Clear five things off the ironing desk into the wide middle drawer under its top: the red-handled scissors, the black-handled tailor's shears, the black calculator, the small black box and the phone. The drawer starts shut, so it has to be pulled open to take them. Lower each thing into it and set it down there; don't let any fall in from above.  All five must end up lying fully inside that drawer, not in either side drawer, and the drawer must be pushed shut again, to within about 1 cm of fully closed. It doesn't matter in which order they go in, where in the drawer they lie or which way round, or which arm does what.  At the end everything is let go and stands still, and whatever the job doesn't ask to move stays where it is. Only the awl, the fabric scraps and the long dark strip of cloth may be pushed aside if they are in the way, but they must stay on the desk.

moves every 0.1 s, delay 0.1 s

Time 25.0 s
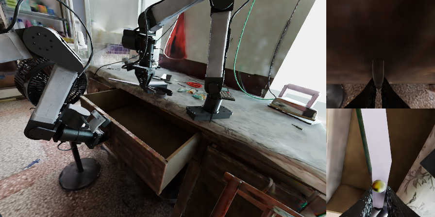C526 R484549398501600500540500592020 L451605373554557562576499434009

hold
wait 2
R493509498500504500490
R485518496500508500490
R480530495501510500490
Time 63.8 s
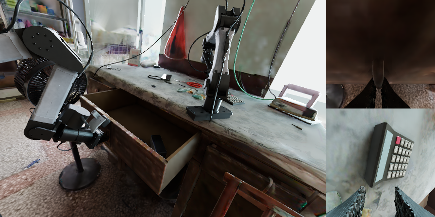C526 R591541453546581463553442438039 L450605373554557562576499435009

R524524511501511493500
R525531498494515493500
R520527495494513495500
R516523485492511497500
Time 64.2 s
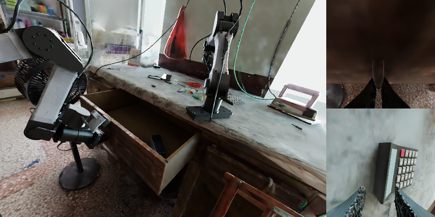C526 R596546458547580462543442431039 L450605373554557562576499435009

R512517480492509498500
R512517479491508498500
R511519479490507499500
R510519480491505500500
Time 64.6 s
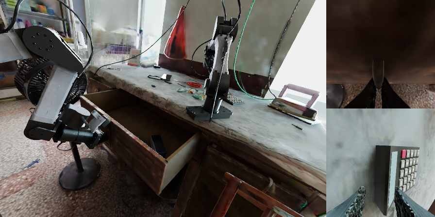C526 R599550456545578457537439429039 L450605373554557562576499435009

R509517481492503500500
R509516482493502500500
R509517482494501500500
R510517485495501500500
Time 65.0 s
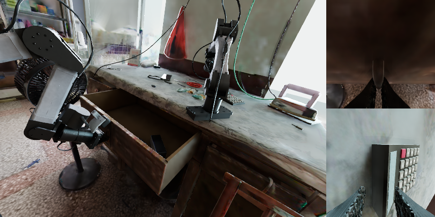C526 R600552454544576453535437431039 L450605373554557562576499435009

R511517486496501500500
R510514490497501499500
R509513491497500500500
R507511492497500500500
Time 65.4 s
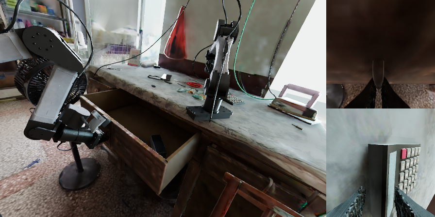C526 R601555452544576451534436431039 L450605373554557562576499435009

R506510491496500500500
R506510491496500500500
R506510491496500500500
R506509492496500500500
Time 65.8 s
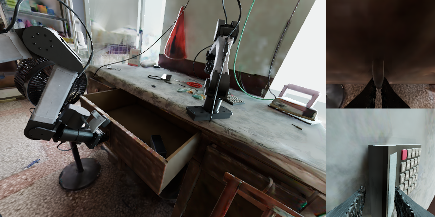C526 R602555451544575451533436431039 L450605373554557562576499435009

R504507495
R501506497
R499503499
hold
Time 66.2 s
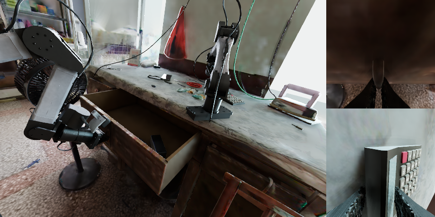C526 R603557450544574449533434432039 L450605373554557562576499435009

hold
hold
R499500501500499501460
R500500500500499501461
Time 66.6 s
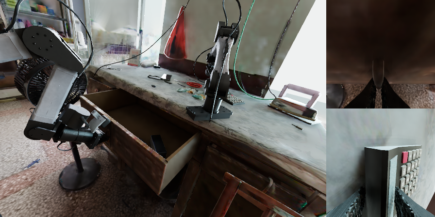C526 R603557449544574449533434433036 L450605373554557562576499435009

R499501502501500501467
R499501502501500501467
R499501502501500501467
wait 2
R499483501
R499466501
R499466501
R499468500
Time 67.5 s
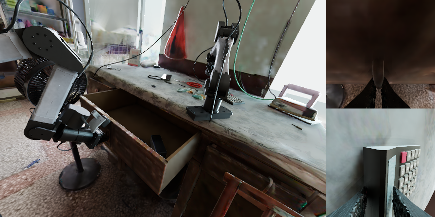C526 R603556450544574449534434433034 L450605373554557562576499435009

R498472495
R498473493
R499473494
R499474494
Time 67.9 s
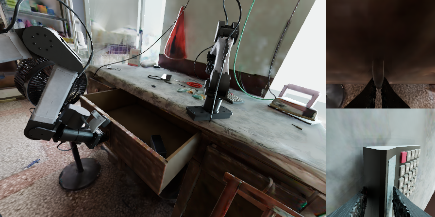C526 R603555451543575450535435433034 L450605373554557562576499435009

R500476495
R500481495
R500489495
R500497496
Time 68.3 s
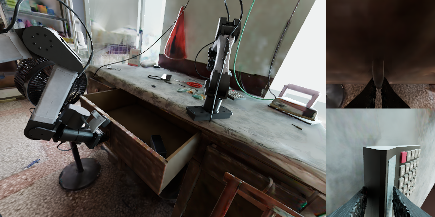C526 R603549451544575450535435432034 L450605373554557562576499435009

R500501497
R501502499
R501502500
R501502500
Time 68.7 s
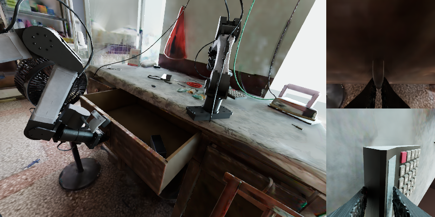C526 R603548450543575449535434433034 L450605373554557562576499435009

R501502500
R501502500
R501502500
R501502500
R501502500
R501502500
R501502500
R501502500
R501502500
R501502500
hold
R491491498500496500490
R481481497500493500490
R470474499500486500490
R461466505502479500490
R467471505502481500490
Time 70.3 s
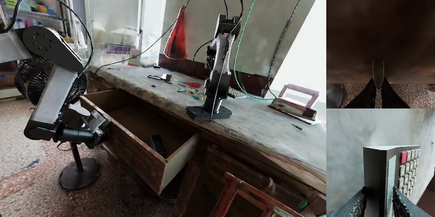C526 R598546449547574451538434436034 L450605373554557562576499435009

R468478505500479501490
R468485504498477501490
R462490506498473501490
R456492511501471501490
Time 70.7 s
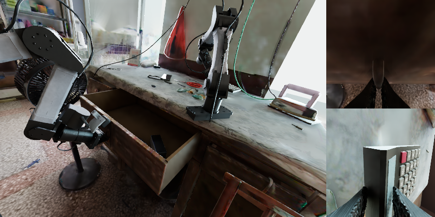C526 R588540450556573461550433445034 L450605373554557562576499435009

R455493514503470501490
R458495514503471501490
R460495513503471501490
R460495513503471501490
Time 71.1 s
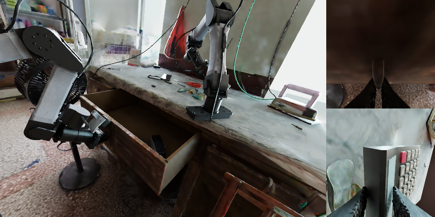C526 R573539452564573478564433462034 L450605373554557562576499435009

R459495512503470502490
R459495513503470502490
R459495512503470502490
R458495512503470502490
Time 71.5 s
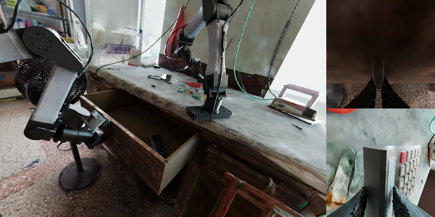C526 R561539453567574496572433482034 L450605373554557562576499435009

R457495511504470502490
R456495511504469502490
R455495510504469502490
R454495510504469502490
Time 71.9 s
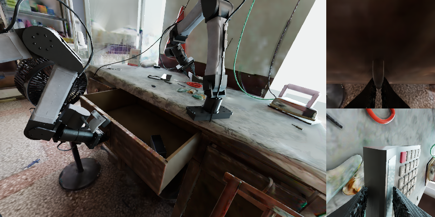C526 R549539453565575514575434504034 L450605373554557562576499435009

R454495509504470502490
R453494509505470503490
R452494508505470503490
R450493507505469503490
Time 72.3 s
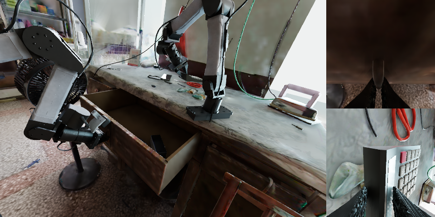C526 R536539452558575531571434526034 L450605373554557562576499435009

R449493506505469503490
R448493505505469504490
R447492504505469504490
R446491503505469505490
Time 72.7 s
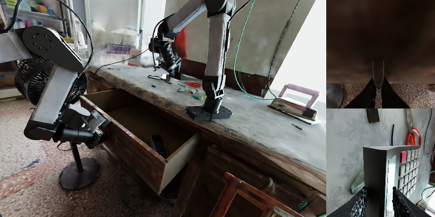C526 R524539451547576545560435546034 L450605373554557562576499435009

R444491502505469506490
R443491500505469506490
R441491498504469507490
R439492496504469508490
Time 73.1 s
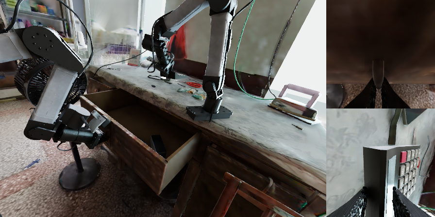C526 R512539448534575556544434561034 L450605373554557562576499435009

R438492494503468509490
R437491493503468510490
R437490491502468510490
R435488490502467511490
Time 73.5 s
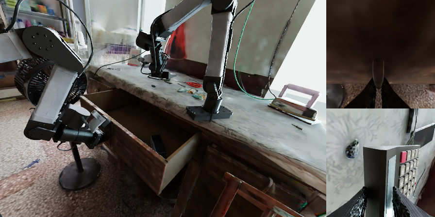C526 R500540445519576562525435572034 L450605373553557562576499435009

R435488487502467511490
R435487486502466512490
R435487484502466512490
R434485483502466513490
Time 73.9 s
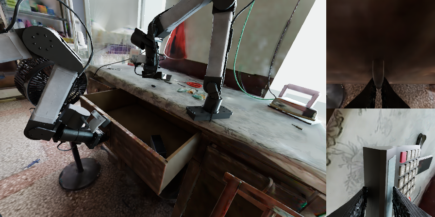C526 R488542440502578562504438578034 L450605373553557562576499435009

R433484481502465513490
R433484479502465514490
R434485478502465514490
R435485476502465514490
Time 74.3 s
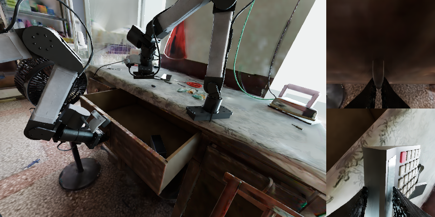C526 R477543434485580558482440578033 L450605373553557562576499435009

R435486475502464514490
R435489473502463514490
R436496471502463514490
R436502469501463513490
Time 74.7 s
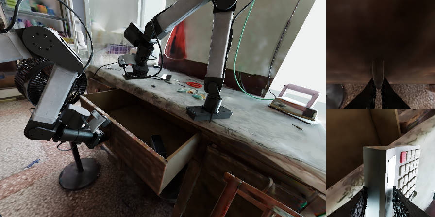C526 R467543428469580550463441571033 L450605373553557562576499435009

R440513470500465513490
R443519472500468513490
R447519475500471514490
R450520480500476515490
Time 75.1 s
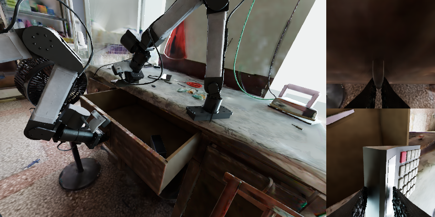C526 R459553422459583539445444562033 L450605373553557562576499435009

R453521484500479516490
R459529484499481515490
R465523484498484513470
R472526486498487512472
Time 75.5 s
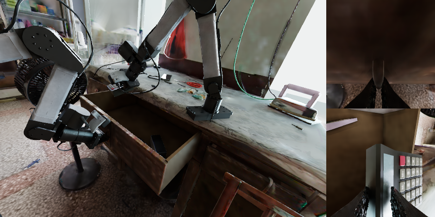C526 R453563421452580535440441554028 L450605373553557562576499435009

R478529487497489511473
R483538488497489510474
R486532487496490509475
R489536488495492508476
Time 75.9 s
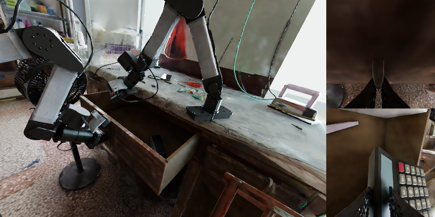C526 R450572420448578534439438550024 L450605373553557562576499435009

R489538489495494508477
R481534496497496511478
R475516500499497515478
R469511504501498517490
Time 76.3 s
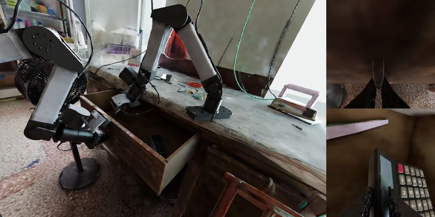C526 R456591417455585528433447552022 L450605373553557562576499435009

R462511508502499519490
R461515510502500519490
R463509509503499518490
R465503510503499518490
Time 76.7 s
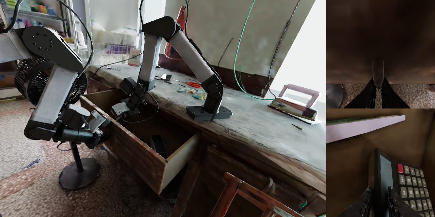C526 R456602418455584529434447553022 L450605373553557562576499435009

R466503506502498517480
R471507503501498515480
R477509500500497512480
R481509497499497510490
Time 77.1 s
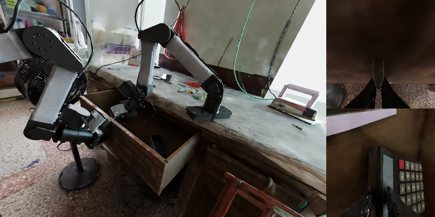C526 R452605421451580534440440553020 L450605373553557562576499435009

R483509494499496509490
R485510493498495508490
R486511492498495507490
R487512492498494507490
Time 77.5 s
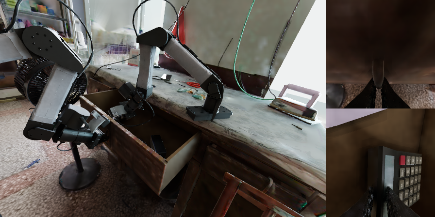C526 R451607423450578537443438554019 L450605373553557562576499435009

R487513490498494507490
R488512489497493506490
R489509487497493506490
R489507486496492505490
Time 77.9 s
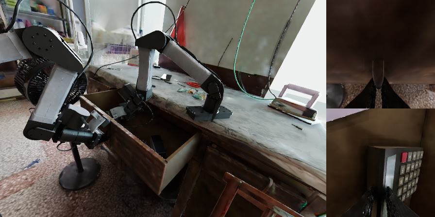C526 R451609425450577539445437554018 L450605373553557562576499435009

R489507486496492505490
R490507486496492505490
R490507486496492505490
R490506486496493505490
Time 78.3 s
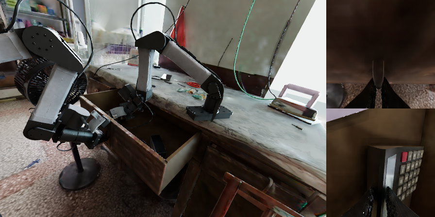C526 R450609425449577539445436554018 L450605373553557562576499435009

R492504487496493504490
R492504487496493503490
R492504487496493503490
R492504487496493503524
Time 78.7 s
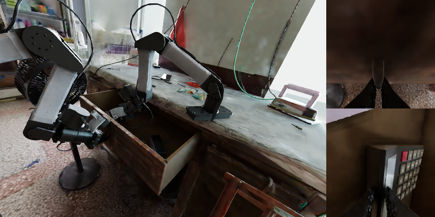C526 R450609425448576539446435554018 L450605373553557562576499435009

R492504487496493503524
R493504487496493503520
R490497490498494504500
R490496492498495504500
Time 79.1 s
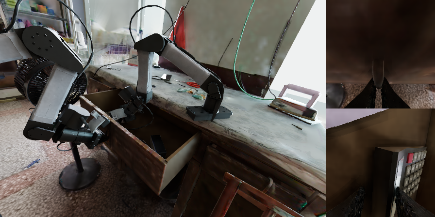C526 R450611423448577536444437554041 L450605373553557562576499435009

R491496493499496504500
R501481493500497499500
R511465494502498494500
R519444496502500488500
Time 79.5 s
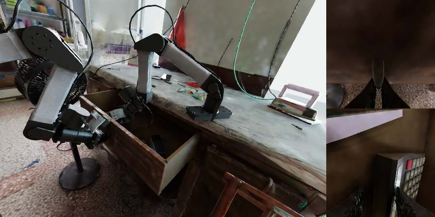C526 R450611421446578532442438553041 L450605373553557562576499435009

R520427501502501484500
R505416511498505490500
R501419515494508493500
R509428518490512493507
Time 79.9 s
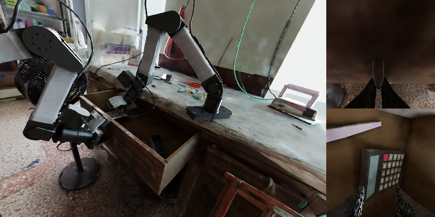C526 R450589419450582530437443552041 L450605373553557562576499435009

R515431520487515493507
R524428526485517495500
R528425529485518497500
R532425529485517498500
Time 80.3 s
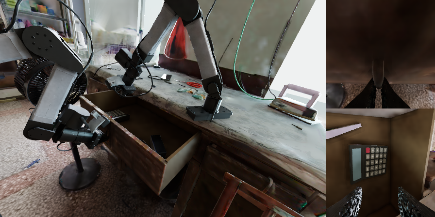C526 R449569424455586525440450563047 L450605373553557562576499435009

R535426527485517498500
R543431528486518498500
R550436530487519497500
R554452529488518495500
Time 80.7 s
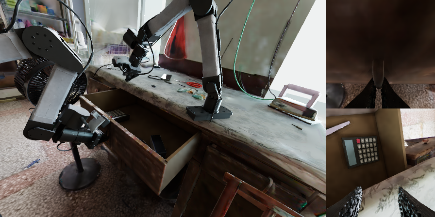C526 R455548435457588520451458576047 L450605373553557562576499435009

R553466528490517493500
R551476524491516492500
R540481515493513494500
R540483517494513494500
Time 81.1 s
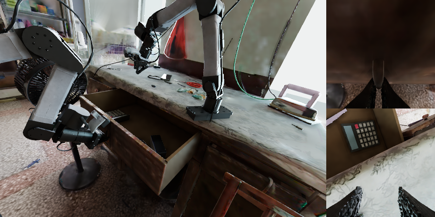C526 R468541445464592518460468586047 L450605373553557562576499435009

R542486520493514494500
R547486526493515494500
R541489522494513494500
R542495518493513493500
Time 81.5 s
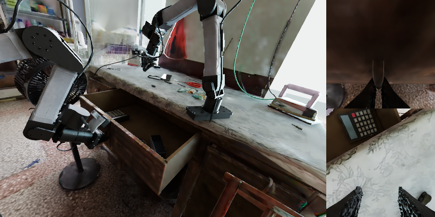C526 R477537452468593517469473591047 L450605373553557562576499435009

R543500516492512492500
R547500519491514492500
R541498517493512493500
R543497517493512494500
